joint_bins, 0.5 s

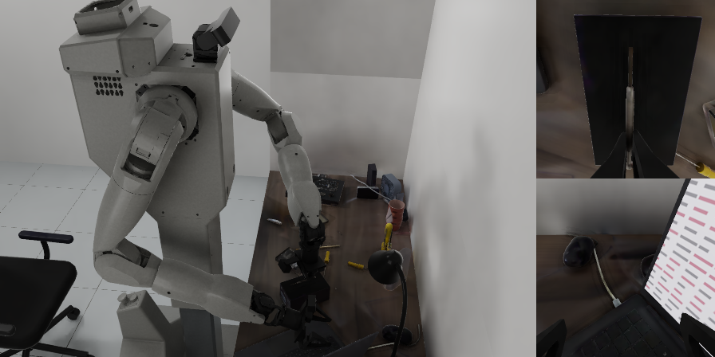R joints 26 -3 -1 97 -4 -1 0, 452 -246 115, 94 -1 -35, -1 -100 0, 89. L joints 44 28 -91 -93 -40 12 72, 389 -18 101, -1 1 -100, -49 87 1, 5. Torso joints -114. Base. Camera 379 -1239 1334, -8 82 -56, 99 10 0

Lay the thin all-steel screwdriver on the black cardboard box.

128 128 128 128 128 128 128 252 122 124 130 137 124 125 126 4 128 128 128 128
